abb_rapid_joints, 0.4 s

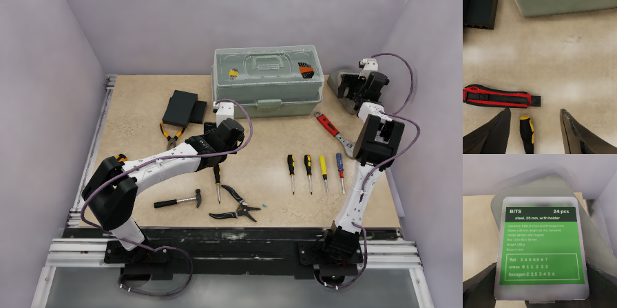R joints -17 143 107 12 -14 -7, 645 -487 77, 92 -5 -38, -5 -100 1, 82. L joints -48 95 68 -17 -35 -31, 340 41 153, 80 -4 -60, -5 -100 1, 53. Camera -159 14 975, 48 -1 -88, 0 -100 1
T_ROB_R: MoveAbsJ [-17.0,142.7,107.4,12.2,-13.8,-7.3], vmax, fine, tool0;
T_ROB_R: g_MoveTo 81.7;
T_ROB_L: MoveAbsJ [-48.4,95.4,67.7,-17.2,-34.7,-31.0], vmax, fine, tool0;
T_ROB_L: g_MoveTo 53.3;

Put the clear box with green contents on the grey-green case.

T_ROB_R: MoveAbsJ [-17.4,143.2,108.0,12.4,-12.2,-6.4], vmax, fine, tool0;
T_ROB_R: g_MoveTo 92.4;
T_ROB_L: MoveAbsJ [-54.5,93.8,58.8,-21.4,-40.4,-46.3], vmax, fine, tool0;
T_ROB_L: g_MoveTo 48.1;
